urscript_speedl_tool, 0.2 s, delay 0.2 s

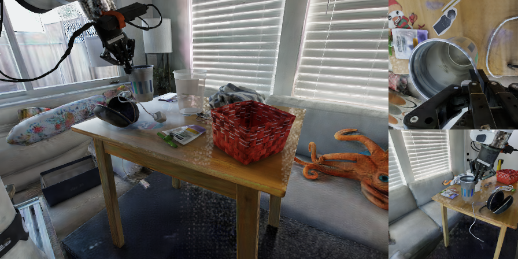R -226 81 720, 23 93 29, -57 36 -74, 7. Camera 226, -1 39 92, 100 2 0

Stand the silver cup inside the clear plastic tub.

speedl(in_tool([0.009, -0.074, -0.201, -0.12, 0.00, -0.02]), a=5)
rq_move(236)
